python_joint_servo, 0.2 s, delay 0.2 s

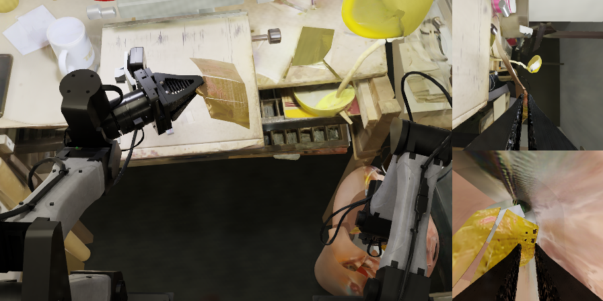R joints -16 174 56 45 26 -18, 252 -382 -315, 13 -50 -86, -7 -87 49, 23. L joints -1 75 32 37 58 -86, 330 80 236, 51 -86 -5, 3 -4 100, 8. Camera -114 7 854, 46 3 -89, 2 -100 -2
right.servo_j([-0.281, 3.037, 0.971, 0.793, 0.447, -0.308])
right.gripper.move(0.023)
left.servo_j([-0.017, 1.305, 0.562, 0.651, 1.012, -1.495])
left.gripper.move(0.008)

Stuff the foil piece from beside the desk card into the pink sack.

right.servo_j([-0.285, 3.038, 0.961, 0.805, 0.447, -0.307])
right.gripper.move(0.024)
left.gripper.move(0.000)
